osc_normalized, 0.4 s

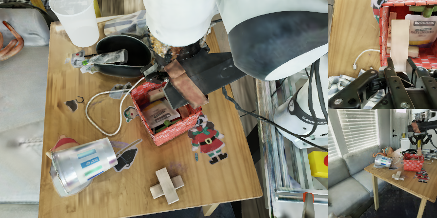R 410 71 148, 0 -21 -98, 86 50 -11, 24. Camera 414 391 625, 3 -45 -89, -100 -6 0

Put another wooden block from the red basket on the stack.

[-0.001, 0.002, -0.002, 0.000, 0.000, 0.000, 0.99]
